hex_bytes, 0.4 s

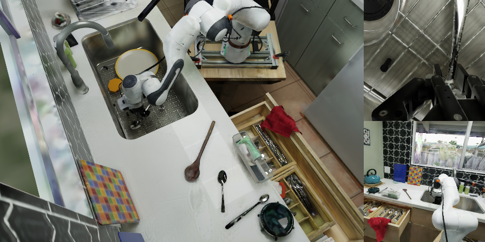R -231 1337 693, 1 100 -1, 93 -1 -37, 26. Camera 1382, 0 89 45, 100 0 0

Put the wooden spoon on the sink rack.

7BF8E1524800800800B53
